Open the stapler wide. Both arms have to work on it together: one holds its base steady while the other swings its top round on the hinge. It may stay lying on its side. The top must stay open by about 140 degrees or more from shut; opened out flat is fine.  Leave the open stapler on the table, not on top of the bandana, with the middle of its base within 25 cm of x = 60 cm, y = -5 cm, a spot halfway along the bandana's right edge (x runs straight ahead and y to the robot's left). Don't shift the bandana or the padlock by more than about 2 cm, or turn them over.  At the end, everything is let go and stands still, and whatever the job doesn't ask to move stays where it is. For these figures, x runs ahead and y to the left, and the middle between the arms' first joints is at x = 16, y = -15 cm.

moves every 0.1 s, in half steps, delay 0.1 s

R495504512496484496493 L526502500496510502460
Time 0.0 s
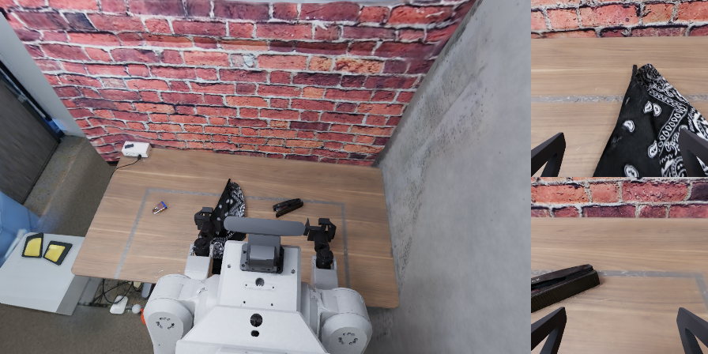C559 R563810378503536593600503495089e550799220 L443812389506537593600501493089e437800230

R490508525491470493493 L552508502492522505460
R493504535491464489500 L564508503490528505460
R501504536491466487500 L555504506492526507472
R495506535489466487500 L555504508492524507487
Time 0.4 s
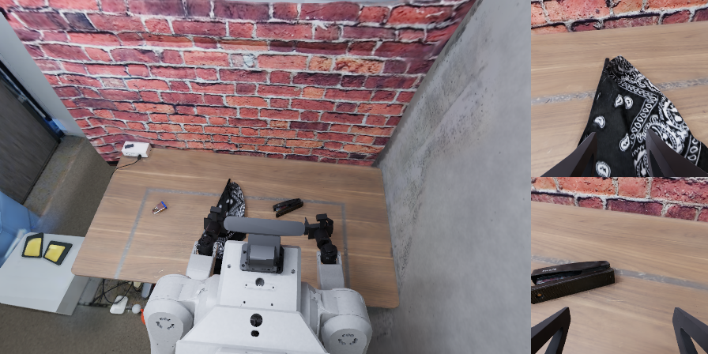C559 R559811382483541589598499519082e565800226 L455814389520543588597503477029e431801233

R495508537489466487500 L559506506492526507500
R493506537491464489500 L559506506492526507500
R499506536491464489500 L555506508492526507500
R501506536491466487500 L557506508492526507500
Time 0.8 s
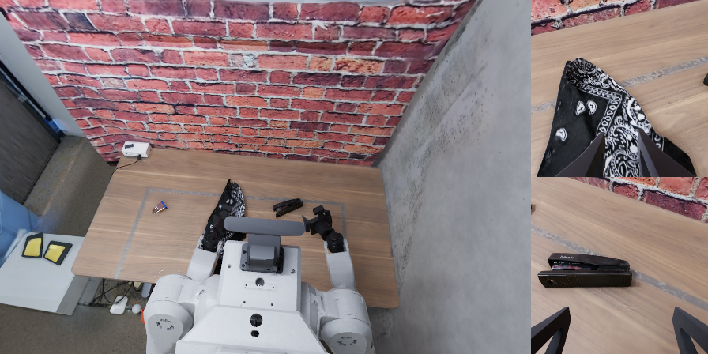C559 R556813388466549580591495542082e583800236 L466815389533548582592504461026e424802239

R501506538491466487500 L557506508492526507500
R499502538491466489500 L555506508492526507500
R501502540491466489500 L555506510492524507500
R501502540491466487500 L555504510493524509500
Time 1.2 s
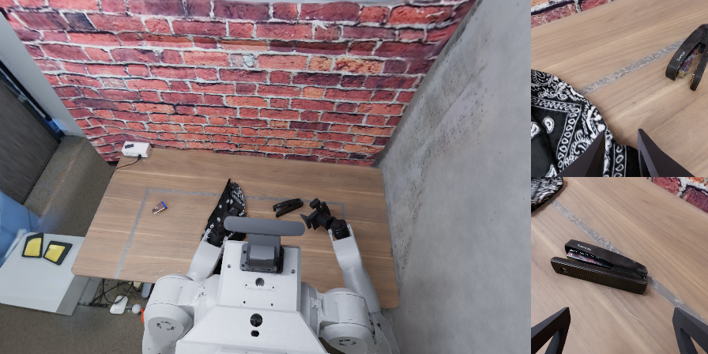C559 R552815394448558562574493567082e602795254 L481817388547555570581505442026e417803251

R503500542493466486500 L555504510492526507500
R503496544495466488500 L555502512492526507500
R505496546495468488500 L551504512492524507500
R503498544493470488500 L555502512492524507500
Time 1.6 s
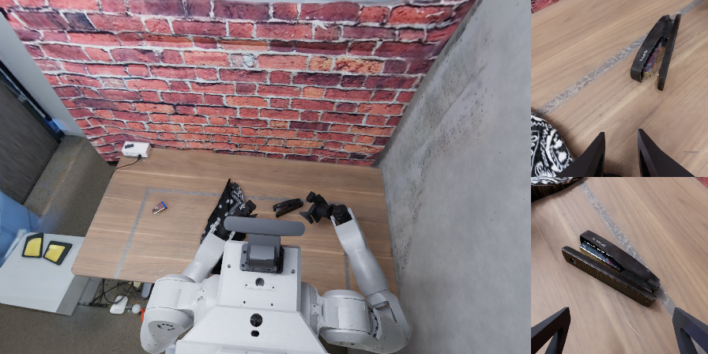C559 R550817399438566543553495584082e612790270 L494818388556561556568504427026e413804263

R505494534497480492500 L529500512496514504500
R503494538497478492500 L529500514496514504500
R501500534493472490500 L537504509494518506500
R497504534493472490500 L546508505492520507500
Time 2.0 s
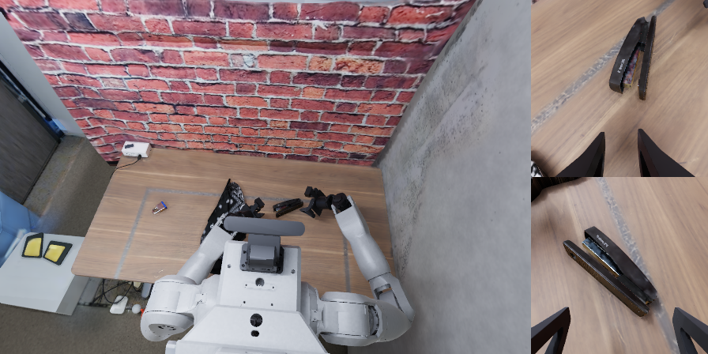C559 R549818402435570530539496592082e616786282 L501819388561564547560503420026e411805273

R501490540497478492500 L531496516496514504500
R508488531502490496500 L511496515498506502500
R504492522500492496500 L511502509498506502500
R497504512498490496500 L516504503496508502500
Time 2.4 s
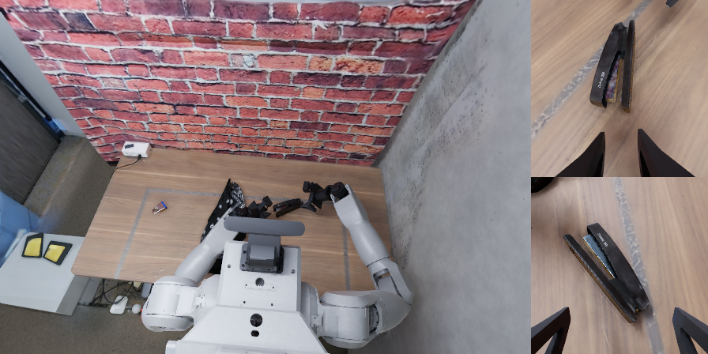C559 R548817408435574519525497597082e616782294 L508819390563566540551502414026e411804283

R495508510496490496500 L518506501496508502500
R499496518500492498500 L513498509498506502500
R499492518500492498500 L511496509498506502500
R495496514500492498500 L513500507498506502500
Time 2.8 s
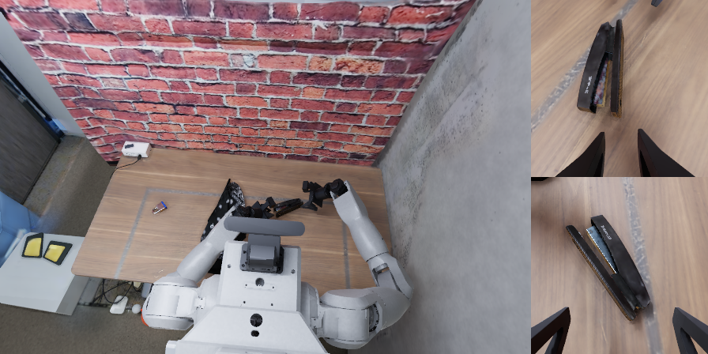C559 R549819408436576513519499598082e616781298 L512820389565568535547501412026e411804286

R493500513498492498500 L512502505498504502500
R495500510500494498500 L508502505
R497498510 L502498504
R498498506
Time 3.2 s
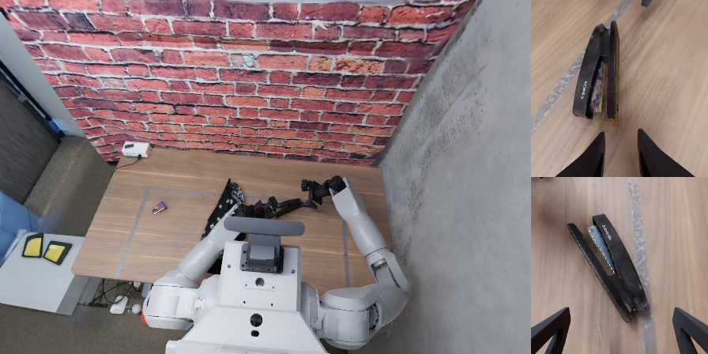C559 R548819410437577509514500599082e615780301 L514821389565569533544501410026e411803289

R498500504
R498500504
hold
hold
hold
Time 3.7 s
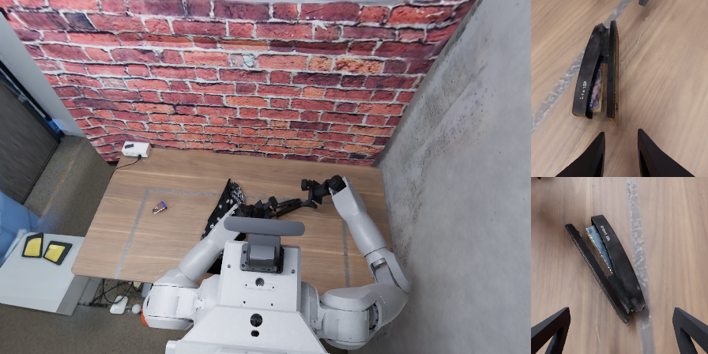C559 R548819410437577509514500599082e615780302 L514821389565569532544501410026e411803290

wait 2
R481506509500492500500 L513522515496500504500
R461514517500484500500 L528542530495500508500
R446516524500482502500 L535544535497500508500
R444514524500482502500 L534532529498500504500
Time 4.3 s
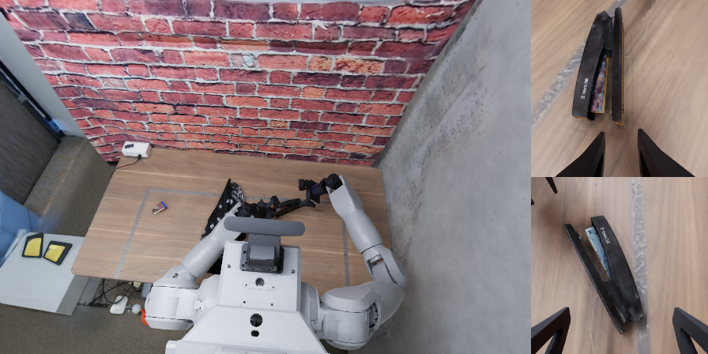C559 R544822412437577504507500600082e612780306 L516827393561573530544500410026e414804293

R449514520500484502500 L524534520496500504500
R453516518500486502500 L517536515496500506500
R455518513500490500500 L515536509498500506495
R456518507500492500500 L515532507500500502495
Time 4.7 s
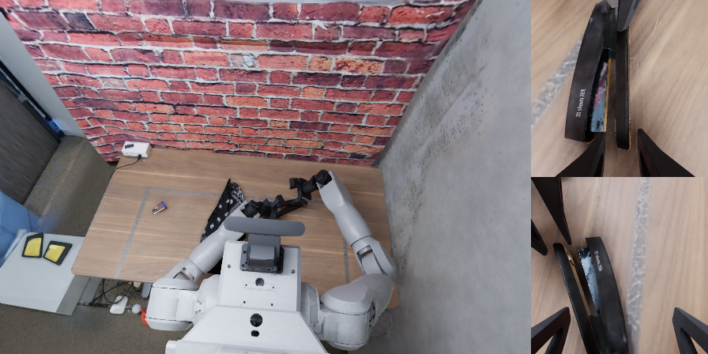C559 R533826416436577497495500600082e604782314 L520835397558577528544500410024e419804298

R470510502 L510520503
R478510502500496500500 L506508500
R480512502
R480510502500498500500 Le511504491
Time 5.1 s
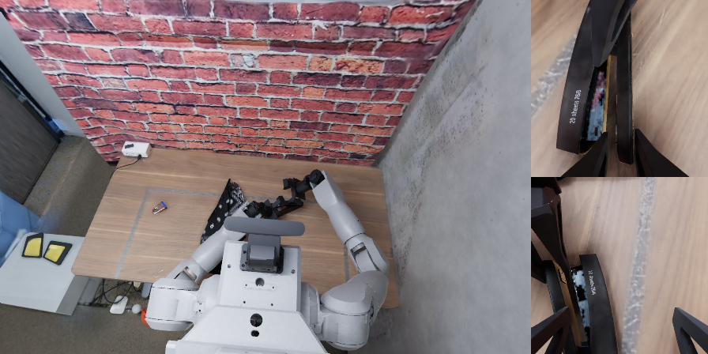C559 R528829416436577495492500600082e599783317 L521838397557577528544499410021e421804298

R482508497 Le513504491
R488506497 L506500498
R492506499 L502504494
R492510499 L500504496
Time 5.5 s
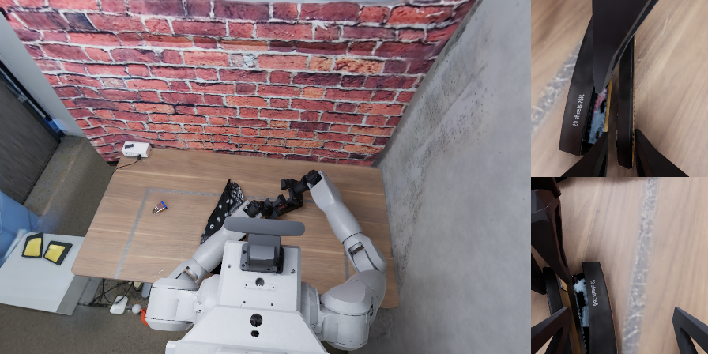C559 R525829416436577494491500600082e598783317 L521837399557576530545501411021e422805298

R488510497
R484512495498498500500
R490508495
R496506496 L500498500500500500479
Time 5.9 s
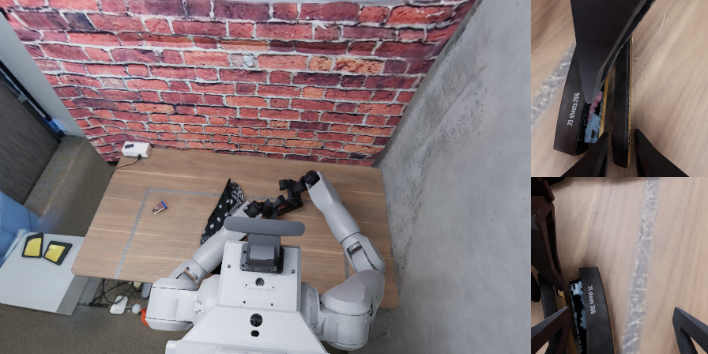C559 R523831416436577494490500600082e597784318 L521838398558576529544500410021e422805298

L500500500500500500479
L500500500500498500489
L498500500500498502489
L500500500500500502489
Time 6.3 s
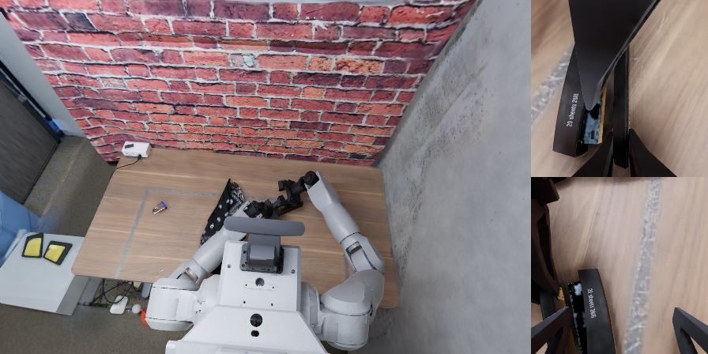C559 R523832415436577493490500600082e596784318 L521838398558576529545500411012e422805297

hold
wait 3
R492514501
R486528499500504500500
R484528499
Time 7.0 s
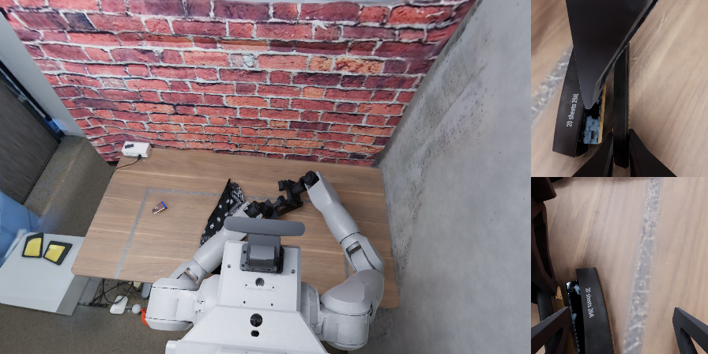C559 R523833416436577494491500600082e596784318 L521838398557577529545500411012e423805297

R486522495
R492516505500512500500
R497508518500524500500
R500508528500534500495
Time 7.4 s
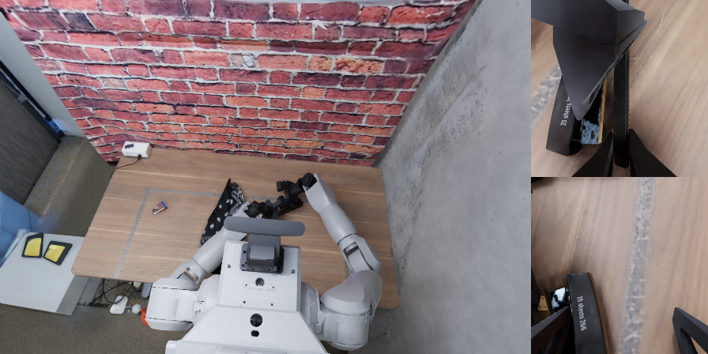C559 R521836418436577498497499600082e594786317 L522838398557577529545500411012e423805297

R500508532500538500495
R502514532498540500495
R504520530498540500495
R506514530500540500495
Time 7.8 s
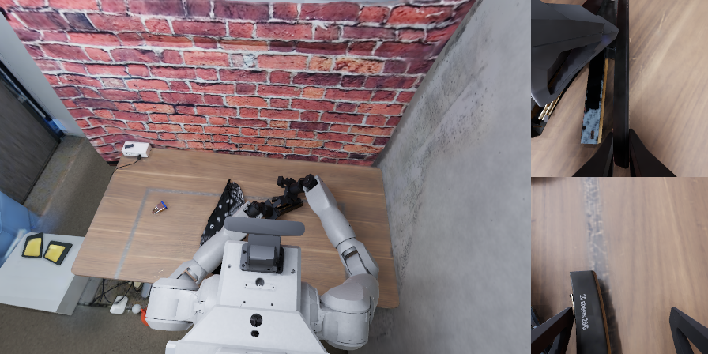C559 R523836425438577516524499597076e591789314 L522838398557577529545501411012e423805297

R506510526498538502495
R512506525498538502495
R512504527498540500495
R514504525498540500495
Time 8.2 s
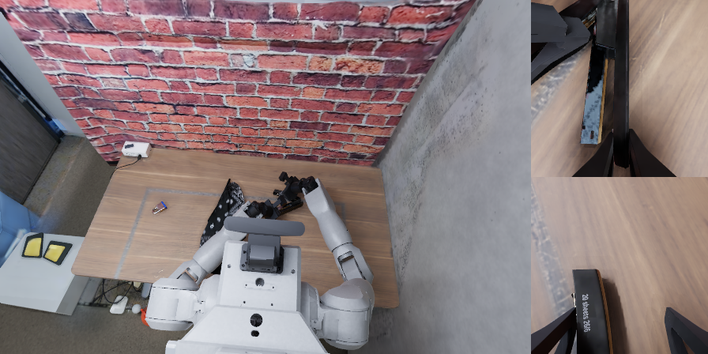C559 R527838432445577533551499586069e586793310 L522838397557577529545501411012e423805297

R516504523500538502495
R516504521500538502495
R517504519498540502495
R517502517498540502495
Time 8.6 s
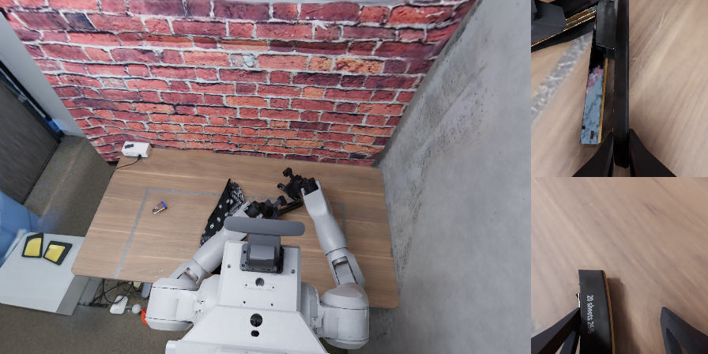C559 R533838439457577548574498568062e578798306 L522838397557577529545501411012e423805297

R517502513498538502495
R517502511500538502495
R519502511500538502495
R519502509502538504495
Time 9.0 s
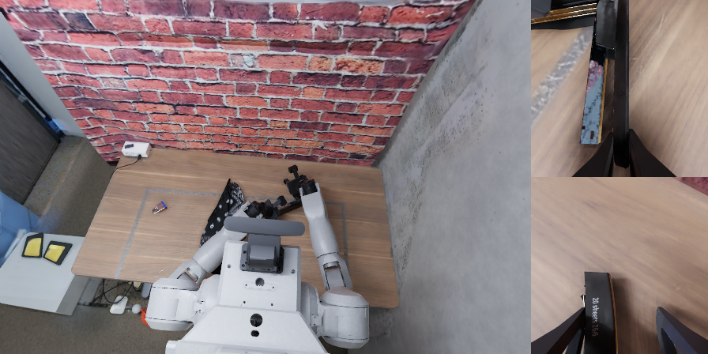C559 R541838443475576560592498540054e564802303 L522838398557577529545501411012e423805297

R521502506504538506495
R520502502504538506495
R520502500504538504495
R532502504502528504495
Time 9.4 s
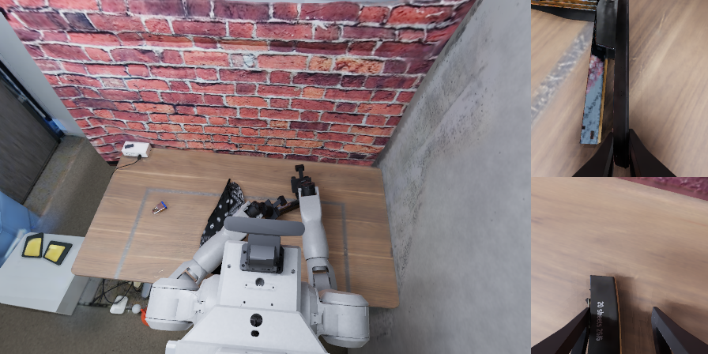C559 R547838445490574567599499516048e552804300 L522838398557577529545501411012e423805297

R545502507500516504500
R565500509500508500516
R587500507498506498516
R587498503498502496526
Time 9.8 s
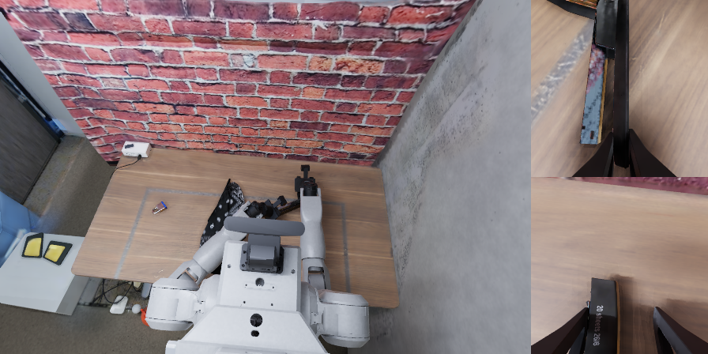C559 R554838446494573568600502506055e548804300 L522838397557577529545501411012e423805297

R586498500498502496518
R578498492500502496520
R571498487500504496513
R545500489500502498507
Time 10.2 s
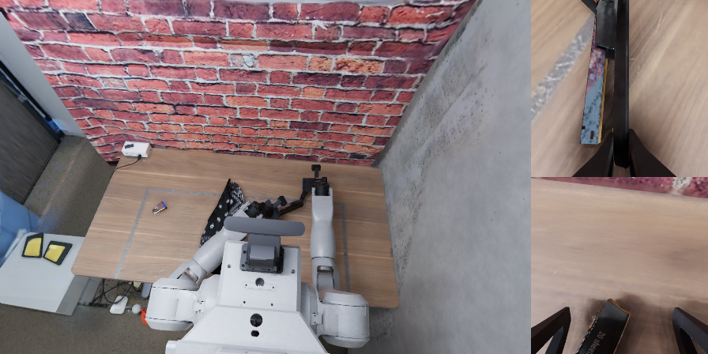C559 R569838445495574567600502506087e557803301 L522838397558577529544500410012e423805297

R539502483502502498500
R532504477
R526510476502502498500
R519482485504502498500
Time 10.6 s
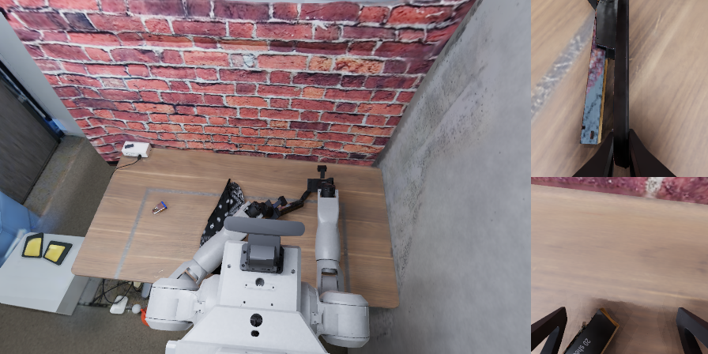C559 R574836444496572570600501505088e560804299 L522838397558577528544500410012e423805297

R511456489504500500500
R508466493
R506486498
R502500498
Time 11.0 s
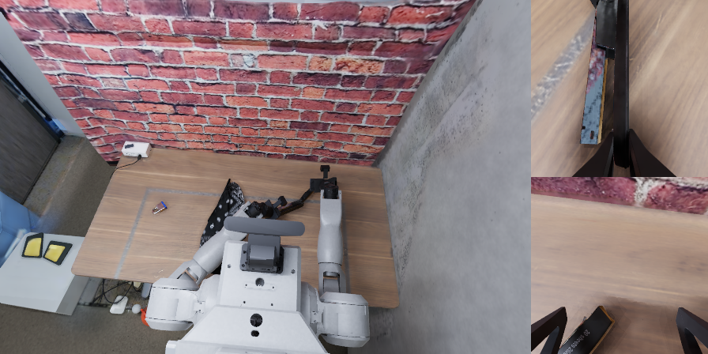C559 R576831442497570571600500505088e561804296 L522838397558577529544500410012e423805297

R500502498
hold
R504480496512500501500 L500502500500500500514
R506460494524500500500 L500502500500500500513
R514450479522500500500 L481470491502500494513
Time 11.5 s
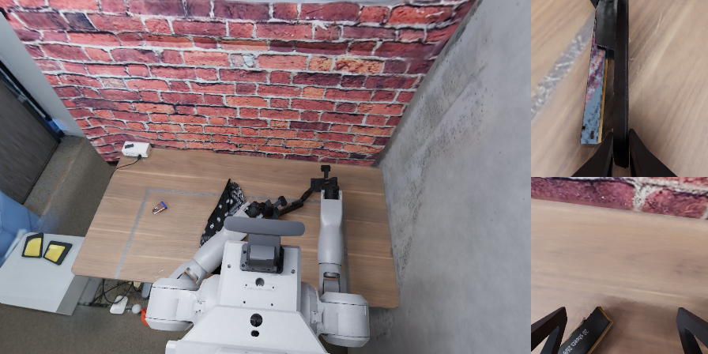C559 R577826442497564577600499505088e562805294 L522838397557577529545501410022e421805297

R517452465514500501500 L466438480503500488500
R516464469510500501500 L464438479505500490500
R516480477 L472468478502502494500
R511490483504500500500 L486480477500504494500
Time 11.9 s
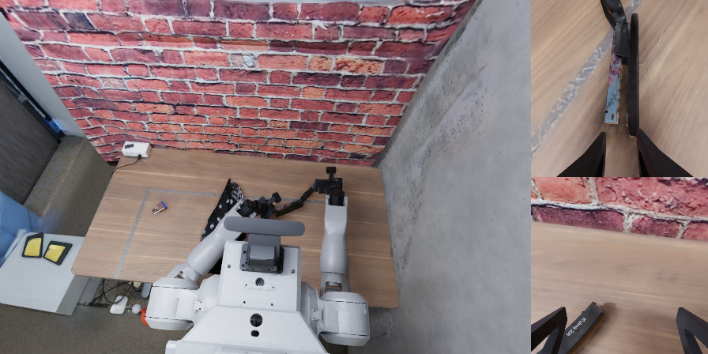C559 R580819437497558581600500504088e562807288 L516827397561572533546502411024e417804294

R507492485 L489480483
R505492488 L493478486502502496500e497502482
R505492492 L493484490e501502484
R507492491 L495490488
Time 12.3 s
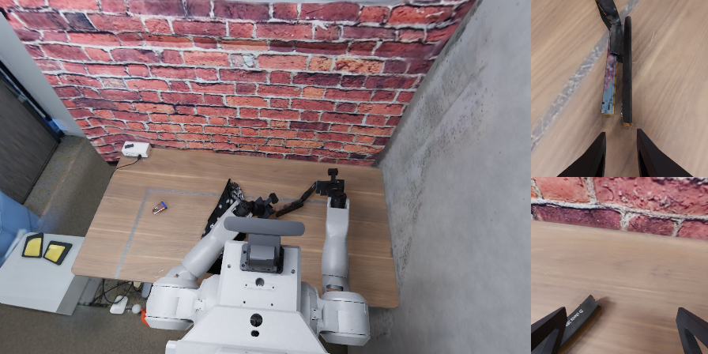C559 R581818435496557582600500505088e563807285 L513823395563571533545501411024e415804292

R505494492502500500500 L501488486500502496500
R505496492 L497486490
R505496492 L495488490
R502496494 L499492490
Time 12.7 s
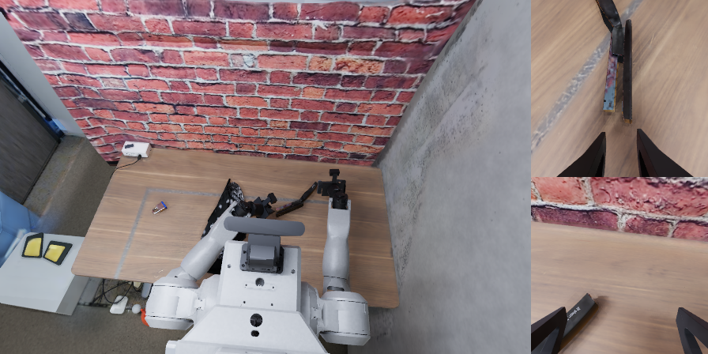C559 R583817433497557582600499504088e564807284 L512821394564570533545501411024e414804290

R500498496 L501496492
L502500494
L502502494
L502502494
L502500496
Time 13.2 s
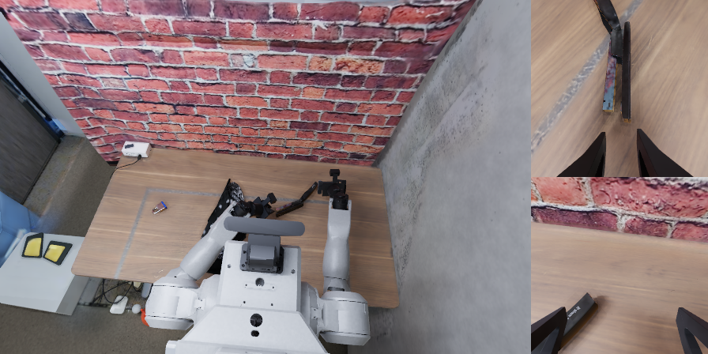C559 R583816433497557582600499504088e564807284 L512820393564569533545501411024e414804290

hold
hold
hold
hold
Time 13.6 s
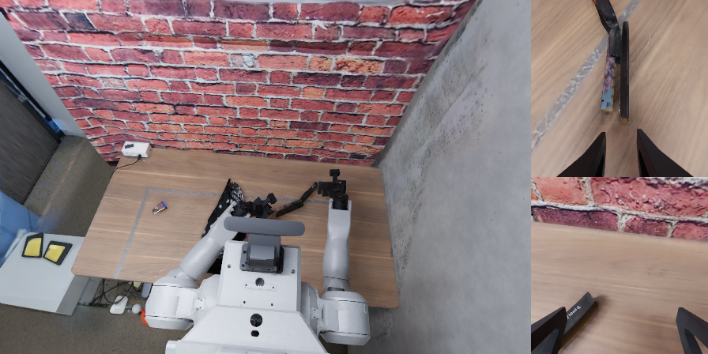C559 R583816433497557582600500504088e564807283 L512820393564569533545501411024e414804290

hold
hold
hold
hold
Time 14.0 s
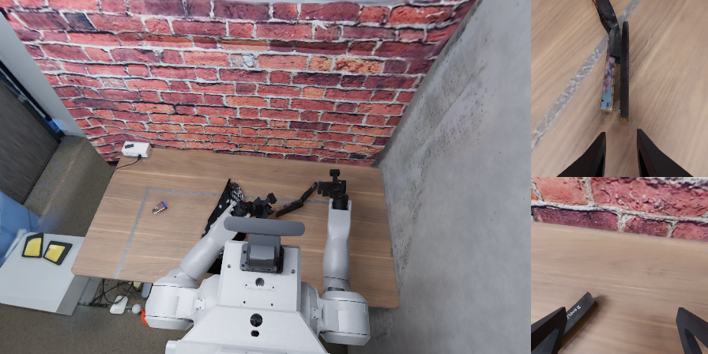C559 R583816433497557582600500504088e564807283 L512820393564569533545501411024e414804290

hold
hold
hold
hold
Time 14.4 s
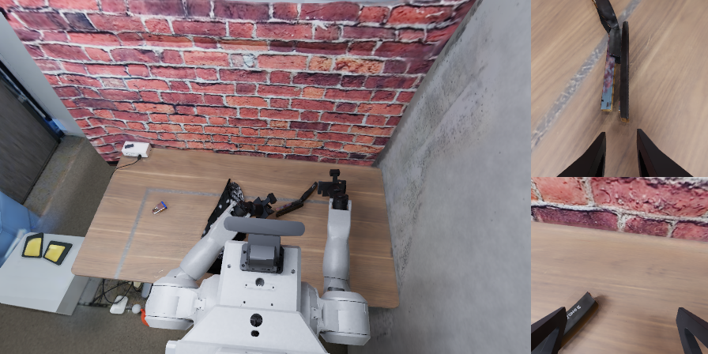C559 R583816433497557582600500504088e564807283 L512820393564569533545501411024e414804290

done
